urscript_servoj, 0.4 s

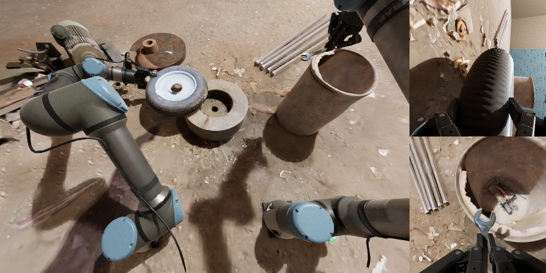R joints -87 -90 -80 -86 80 81, 556 -461 428, 24 -19 -95, -96 -20 -20, 11. L joints -64 -140 -61 -113 31 48, 761 269 131, 8 -93 -35, 3 -35 94, 75. Camera 63 28 772, 44 -2 -90, -7 -100 -1
servoj([-1.5170, -1.5693, -1.3998, -1.4939, 1.3876, 1.4168]) # right
rq_move(222) # right
servoj([-1.1208, -2.4478, -1.0695, -1.9661, 0.5357, 0.8329]) # left
rq_move(35) # left

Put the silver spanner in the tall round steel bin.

servoj([-1.7066, -1.6159, -1.2423, -1.5102, 1.4655, 0.9002]) # right
rq_move(255) # right
rq_move(70) # left
